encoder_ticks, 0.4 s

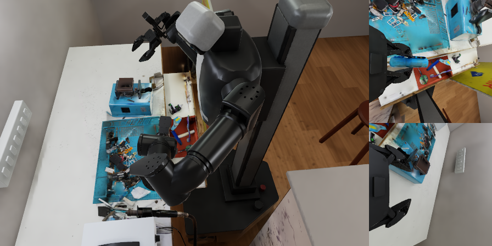R joints 4 -7 -47 -130 31 47 93, 374 -442 205, 76 32 -57, 39 -92 0, 92. L joints -95 47 -132 -130 50 29 -11, 233 50 43, -13 -48 -87, -97 24 1, 36. Camera 221 716 1107, -6 -61 -79, -100 9 0
2094,1966,1512,564,2396,2586,3107,92,962,2580,542,569,2613,2379,1917,36

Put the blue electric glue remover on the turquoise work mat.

2094,1966,1512,564,2396,2586,3107,92,1018,2549,639,632,2701,2425,1963,0
